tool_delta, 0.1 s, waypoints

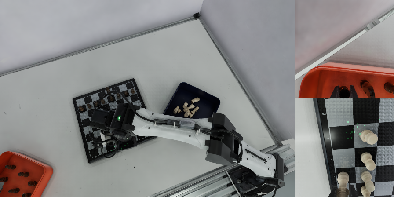R -87 714 132, -11 99 -6, -28 2 96, 15. L -539 717 -42, -50 85 16, 26 -2 96, 12. Camera 771, 0 92 39, 100 0 0

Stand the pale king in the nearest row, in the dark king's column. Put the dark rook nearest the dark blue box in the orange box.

R501504496497502500485 L492492505502499501488
